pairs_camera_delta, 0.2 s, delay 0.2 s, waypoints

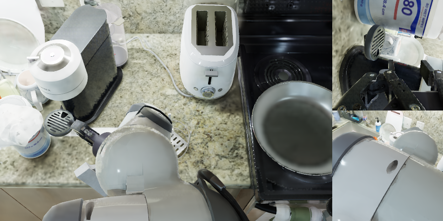R -247 49 985, -74 -34 58, -36 -54 -76, 44. Camera 1047, 0 -50 -87

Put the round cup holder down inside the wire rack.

position x=-12 y=+28 z=+57 rotation rx=+0.9 ry=-6.1 rz=+11.4 grip=+1
